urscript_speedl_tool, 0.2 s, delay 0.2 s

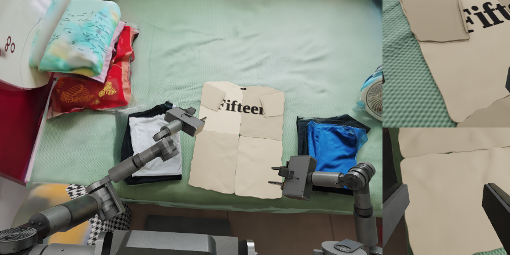R 319 1045 286, -57 78 27, 31 -10 94, 50. L 19 1090 586, 46 63 63, 83 -5 -56, 80. Camera 1194, 0 90 43, 100 1 0

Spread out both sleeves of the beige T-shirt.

speedl(in_tool([0.000, 0.000, 0.000, 0.00, 0.00, 0.00]), a=5) # right
rq_move(94) # right
speedl(in_tool([0.005, 0.098, 0.121, 0.01, 0.15, 0.07]), a=5) # left
rq_move(0) # left
